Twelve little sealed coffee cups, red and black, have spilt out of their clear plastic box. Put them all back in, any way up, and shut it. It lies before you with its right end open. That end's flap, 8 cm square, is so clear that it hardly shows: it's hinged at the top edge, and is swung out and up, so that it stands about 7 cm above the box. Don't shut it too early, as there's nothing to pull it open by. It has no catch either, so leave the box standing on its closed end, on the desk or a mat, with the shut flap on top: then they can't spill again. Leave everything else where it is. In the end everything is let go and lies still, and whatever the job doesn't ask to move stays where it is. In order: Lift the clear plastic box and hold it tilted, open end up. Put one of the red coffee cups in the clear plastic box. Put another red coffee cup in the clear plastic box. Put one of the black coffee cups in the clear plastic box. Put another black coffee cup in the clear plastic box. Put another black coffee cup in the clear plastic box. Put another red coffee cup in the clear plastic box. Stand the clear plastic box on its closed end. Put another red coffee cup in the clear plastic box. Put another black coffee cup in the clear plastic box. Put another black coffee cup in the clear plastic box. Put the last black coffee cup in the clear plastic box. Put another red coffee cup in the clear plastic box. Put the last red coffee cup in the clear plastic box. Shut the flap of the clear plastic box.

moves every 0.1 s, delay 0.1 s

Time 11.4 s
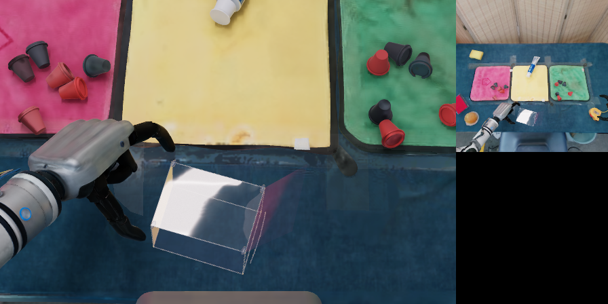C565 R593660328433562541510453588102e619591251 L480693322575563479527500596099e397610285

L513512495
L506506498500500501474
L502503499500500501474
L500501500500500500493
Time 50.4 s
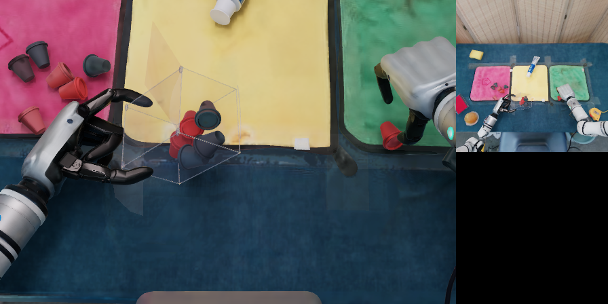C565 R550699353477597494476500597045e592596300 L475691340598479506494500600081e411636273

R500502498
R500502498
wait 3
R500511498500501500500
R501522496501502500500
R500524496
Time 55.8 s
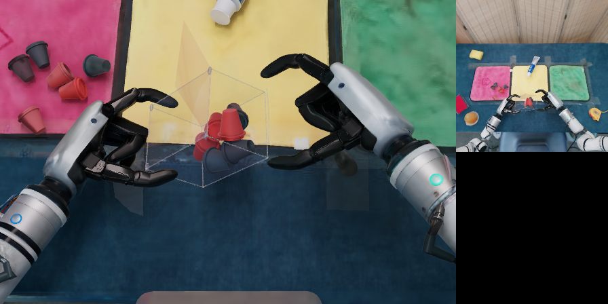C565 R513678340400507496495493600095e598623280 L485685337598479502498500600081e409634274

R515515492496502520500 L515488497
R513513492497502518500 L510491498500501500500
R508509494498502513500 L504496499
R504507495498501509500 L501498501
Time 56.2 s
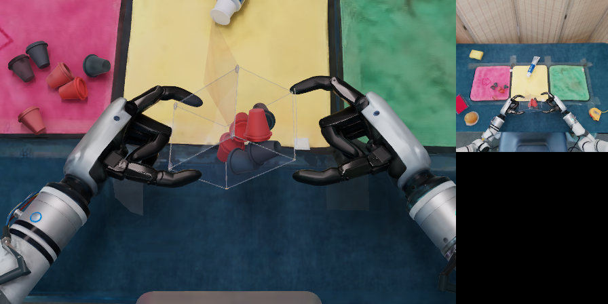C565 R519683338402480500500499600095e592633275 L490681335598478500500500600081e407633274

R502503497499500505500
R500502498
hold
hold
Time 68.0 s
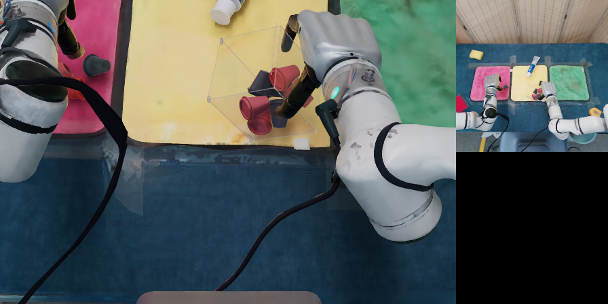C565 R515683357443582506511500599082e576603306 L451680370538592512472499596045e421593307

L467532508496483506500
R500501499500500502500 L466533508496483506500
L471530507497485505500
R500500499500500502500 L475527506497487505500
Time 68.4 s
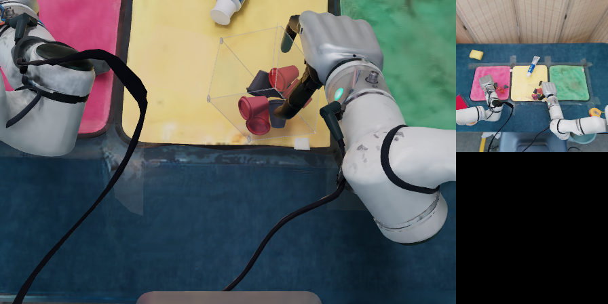C565 R515684357442581506511501599082e577604306 L437693374527595515450500587045e428601308

L482520504497490504500
L488514503498493502500
L496507502499497500500
L500503501
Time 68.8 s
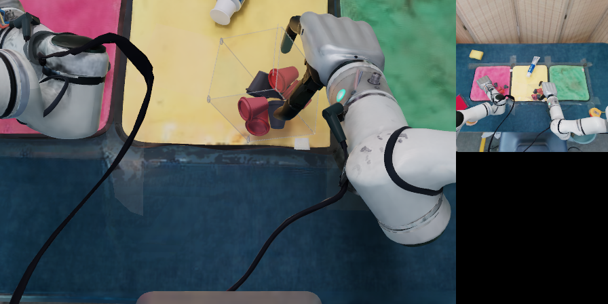C565 R515683357441580506511501599082e577604306 L431699375521597515441500581045e433607308

hold
hold
hold
L500512500
L500524499
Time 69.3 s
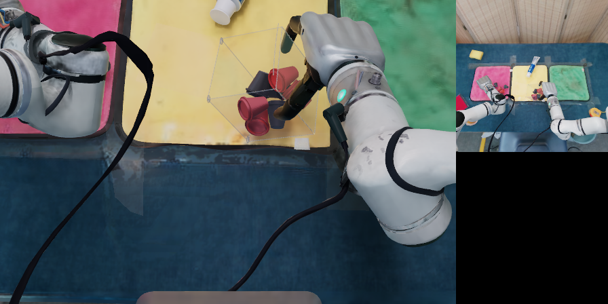C565 R515683357440580506511501599082e578604305 L431700376521597515441500581045e434609307

L500526498
L499521499
L499511500501500500460
L499505498500500500460
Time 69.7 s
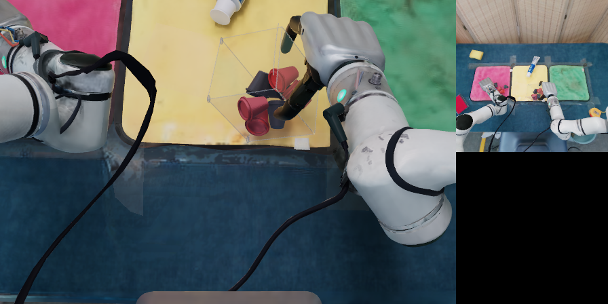C565 R515683357440580506511501599082e578604305 L432708375522596515441501581032e438615305

L498501500500500501473
L498501500500500501473
L499501499500500500473
hold
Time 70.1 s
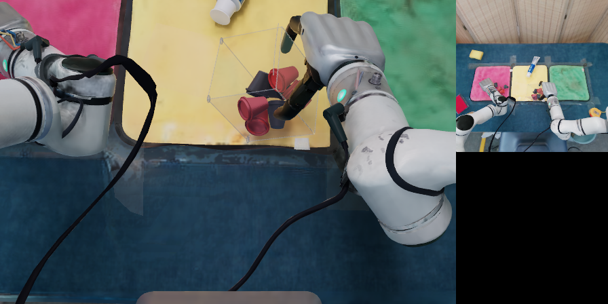C565 R515683357440580506511501599082e578604305 L431708375521597515441500581032e438616305

hold
hold
hold
L499488500
L500476500
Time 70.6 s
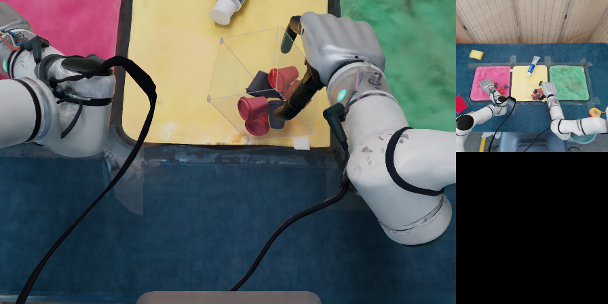C565 R515683357440580506511501599082e578604305 L432708374522597514442501581032e436613306

L504460501501502500490
L511451499502505499490
L523453497503511497490
L531459495504516496490
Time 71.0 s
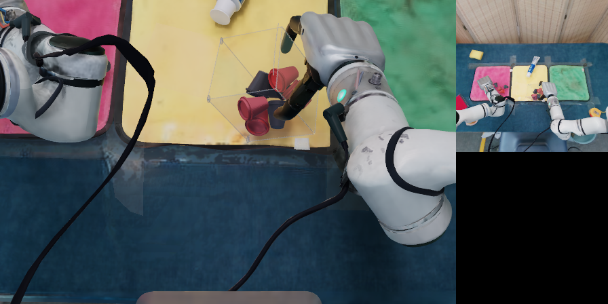C565 R515683357440580506511501599082e578604305 L437691373525596514449501586032e428602308

L535464493504518495490
L534464494504517496490
L536467493504517496490
L540470492504518495490
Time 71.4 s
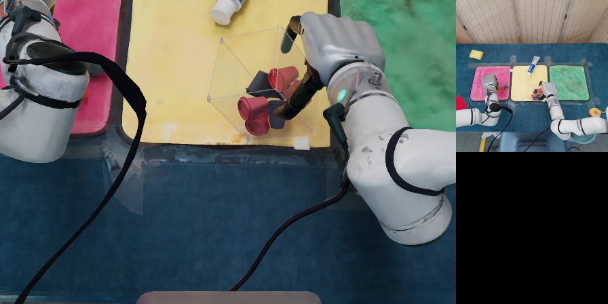C565 R515683357440580506511501599082e578604305 L452678369534593510472500596032e422592308

L545479491504519495490
L547487491504518495490
L549492489503518495490
L549493488503518495490
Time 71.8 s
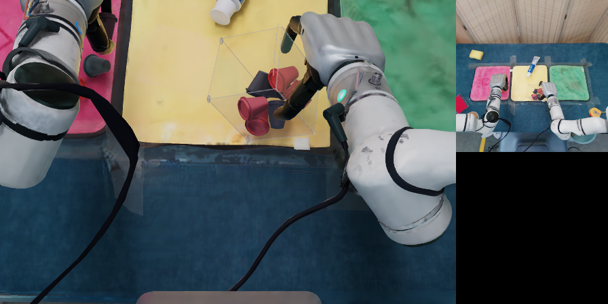C565 R515683357440580506511501599082e578604305 L470672364543590504498497600032e420588307

L550492487504519495490
L550492487504519495490
L548495488503517495490
L547497489503516495490
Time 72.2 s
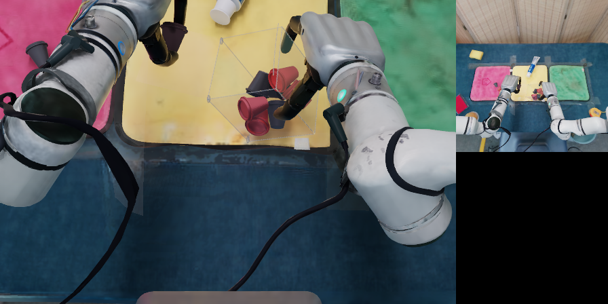C565 R515683357440580506511501599082e578604305 L490670359549587496523492597032e422591308

L537508492502511497490
L529518495501506499490
L519518497
L513512498
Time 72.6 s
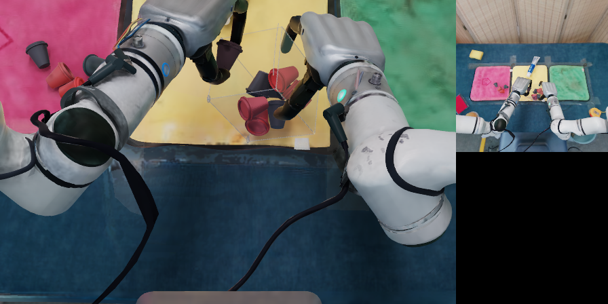C565 R515683357440580506511501599082e578604305 L502676356551586491533490594032e426596309

L506505501501501500521
L503501501501501500521
L502498502501500500517
L501498501501500500505
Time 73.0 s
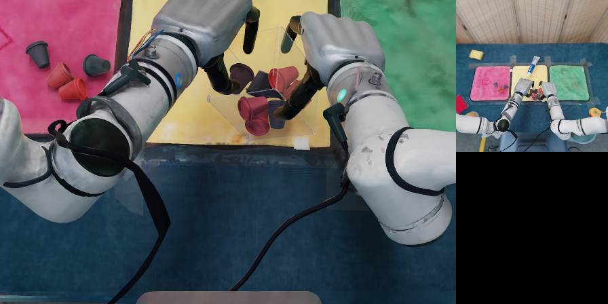C565 R515683357440580506511501599082e578604305 L503678356551586491533490594042e428599309

L501498502
L501498502
hold
hold
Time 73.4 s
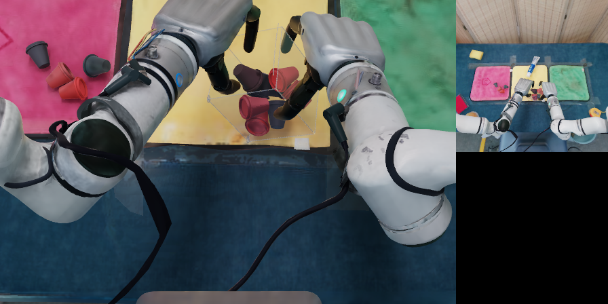C565 R515683357440580506511501599082e578604305 L503677356551586492534489594042e427597309

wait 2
L494490501
L488480502
L475481508502501503500
R500501500501500501500 L464488512503503506500
R500501501501500502500 L453499515503505510500
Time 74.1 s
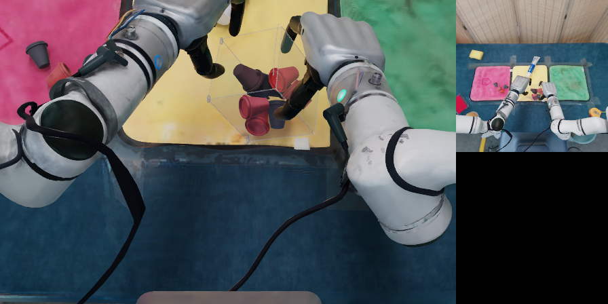C565 R515683357440580507511500599082e578604305 L494670359547588493536488592042e421591307

R501502499500500502500 L449506517504507513500
R501501500501500503500 L446509519505507513500
R501501501501500504500 L446508519505507513500
R501501500501500503500 L446509518505506513496
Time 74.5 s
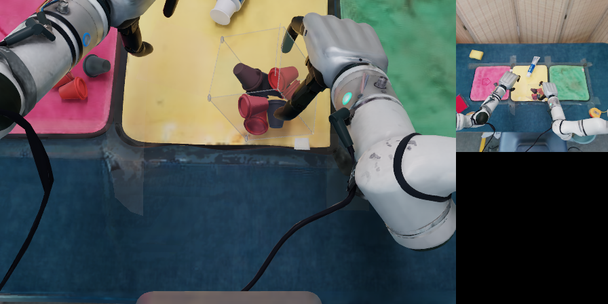C565 R515684357437577507511500599082e580605304 L473673367530595495548489587042e411586303

R501501501501500503500 L447510518505506513500
R501501501501500503500 L450521516504507513500
R501501501501500503500 L454529515505507513500
L460537511504507513500
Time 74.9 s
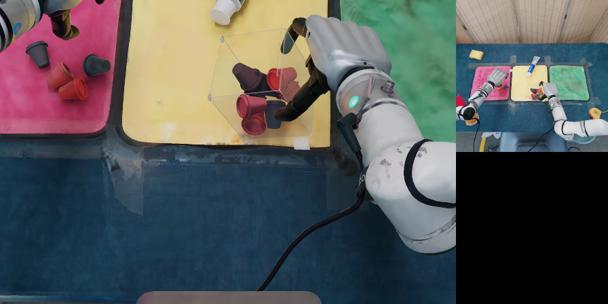C565 R515684357434574508511500599082e582606303 L453680374512599501557492582042e405589298

R501501500501500502500 L463540510504507513500
L467538510504507512500
R501501500500500502500 L470534509504506511500
L479525506503505508500
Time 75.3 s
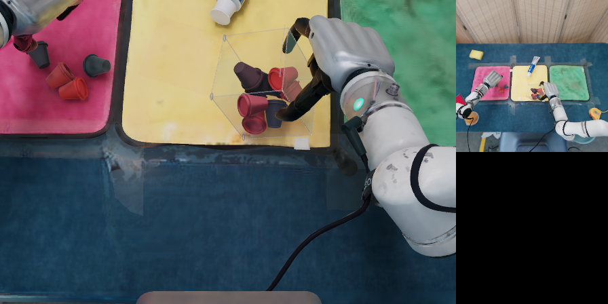C565 R515684357432573508511500599082e583607302 L439695379496600506565498576042e403601295

L485518503502504506500
L493509502502502504500
L499503501
L501500499
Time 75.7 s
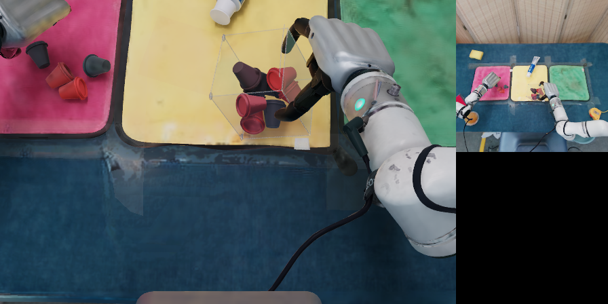C565 R515684357432573508511499599082e583607302 L435699380490599509568500574042e405606295

hold
hold
hold
hold
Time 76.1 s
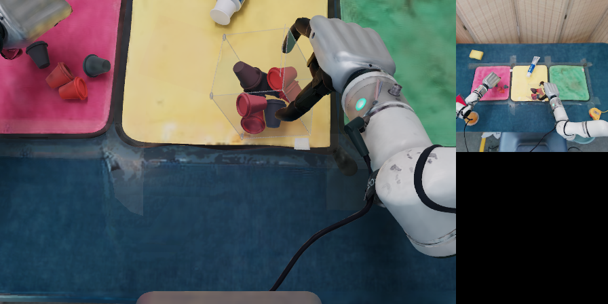C565 R515684357432573508511499599082e583607302 L435699380491599509567500574042e406607295

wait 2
L500511501499502500500
L500523501499504499500
L501525499500505502500
L503521499501503502500
L503511500500501500460
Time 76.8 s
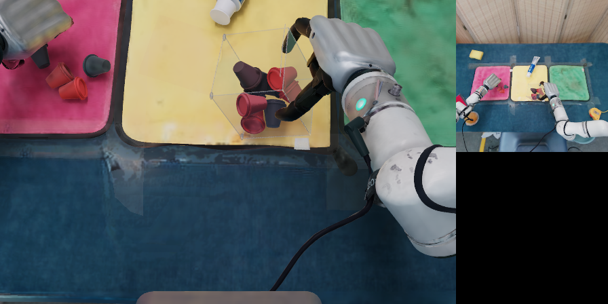C565 R515684357432573508511499599082e583607302 L434707380492599509569499572042e410612296

L502505499500501501460
L502500501500501501477
L502500500500500500477
L501500500500500500477
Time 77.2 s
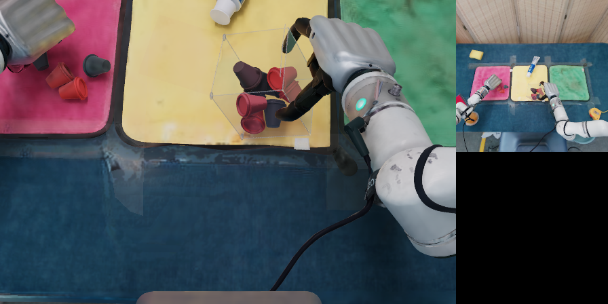C565 R515684357432573508511499599082e583607302 L435708380491599509570500571028e411614296

hold
hold
hold
L500489500
L500476500
